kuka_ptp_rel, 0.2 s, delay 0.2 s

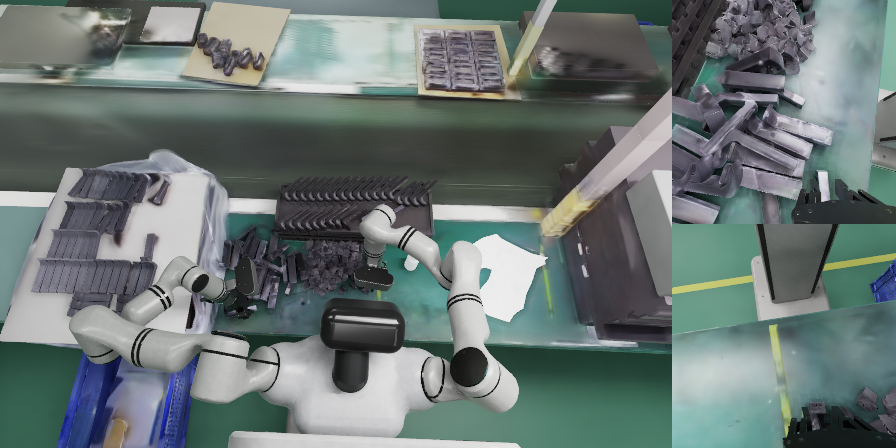R joints 74 106 -126 -56 -105 -92 60, 300 -53 42, -18 1 -98, 12 99 -1, 32. L joints -9 -55 122 112 -80 -60 42, 217 290 42, 7 -23 -97, -96 -28 0, 26. Camera -108 30 1233, 46 2 -89, 6 -100 1

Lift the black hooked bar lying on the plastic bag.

R: PTP_REL {A1 -0.31, A2 0.48, A3 -0.36, A4 0.61, A5 -0.33, A6 0.72, A7 -0.43}
R: GRIP(33.0)
L: PTP_REL {A1 0.05, A2 -0.98, A3 0.69, A4 -0.79, A5 0.93, A6 0.45, A7 0.15}
L: GRIP(26.9)
